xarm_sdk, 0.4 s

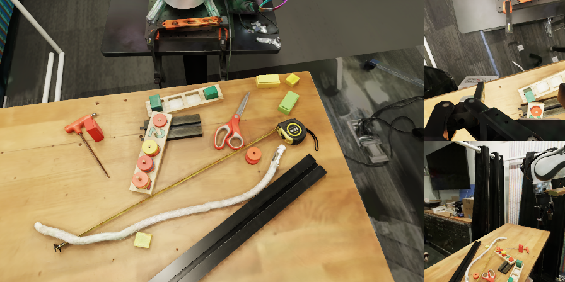R 316 -101 339, -17 -6 -98, 14 99 -8, 80. Camera 864 103 642, -45 0 -89, -2 100 1
arm.set_servo_cartesian([316.2, -100.7, 339.2, -175.2, -8.9, 171.0])
arm.set_gripper_position(848)

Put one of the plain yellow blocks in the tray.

arm.set_servo_cartesian([317.9, -76.0, 324.7, -175.3, -8.4, 169.2])
arm.set_gripper_position(451)
